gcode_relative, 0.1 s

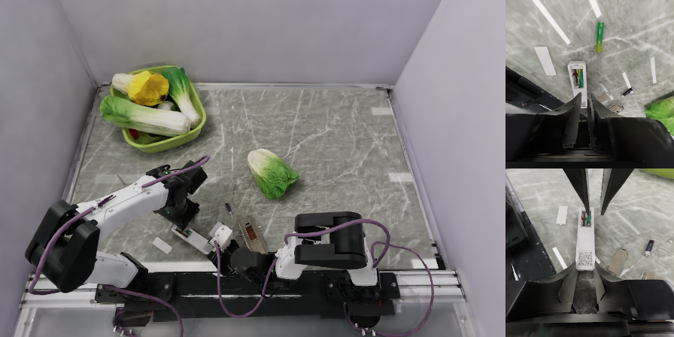R 104 108 18, 51 79 -34, 84 -55 -1, 35. L 170 177 65, 13 12 -98, 83 -56 4, 21. Camera -191 19 969, 51 -3 -86, -1 -100 3

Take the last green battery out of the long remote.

T1 G91 G1 X0.0 Y0.0 Z0.0 A0.0 B0.0 C0.0 S22.7
T2 G91 G1 X0.2 Y-0.4 Z0.5 A0.1 B-0.2 C0.0 S21.2
